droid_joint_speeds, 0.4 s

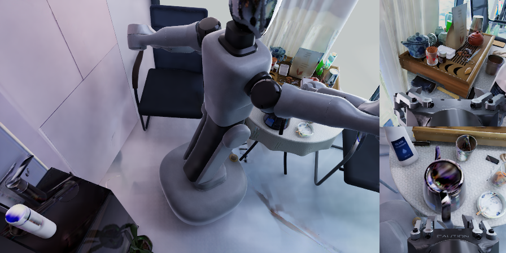R joints -105 -31 54 141 104 -31 19, 290 -129 174, 23 29 -93, 78 -63 0, 50. L joints 133 -52 -69 -137 -46 16 10, 306 310 179, 80 -25 -55, -28 -96 2, 101. Camera -483 -580 1111, 26 52 -81, 90 -44 0

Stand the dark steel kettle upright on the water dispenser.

[0.09, -0.30, -0.08, -0.02, 0.14, 0.15, -0.06, 0.51, 0.00, 0.00, 0.00, 0.00, 0.00, 0.00, 0.00, 0.00]
